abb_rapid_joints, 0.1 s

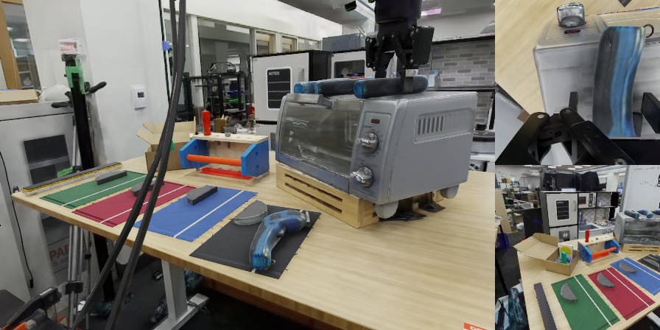R joints -20 32 -10 -70 5 102 11, 642 -316 266, 0 0 -100, 66 75 0, 62. Camera -16 -410 305, 81 52 -28, 53 -85 -5
MoveAbsJ [-19.6,31.8,-9.7,-70.0,5.4,101.6,11.2], vmax, fine, tool0;
g_MoveTo 61.8;

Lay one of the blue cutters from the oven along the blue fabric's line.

! wait
